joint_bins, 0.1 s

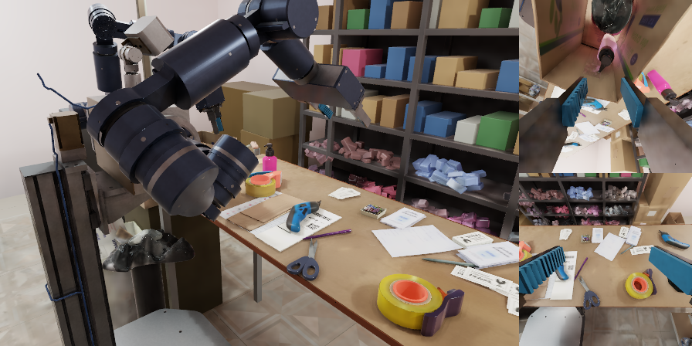R joints 131 51 83 104 -41 63 3, 262 -494 415, 79 1 -61, 1 -100 0, 92. L joints -94 107 77 -101 -30 -71 48, 325 108 262, 13 -22 -97, 81 59 -3, 37. Camera -358 -980 579, 58 73 -35, 78 -62 0

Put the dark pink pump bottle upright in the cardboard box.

128 128 128 128 128 128 128 254 143 128 138 142 124 121 120 118
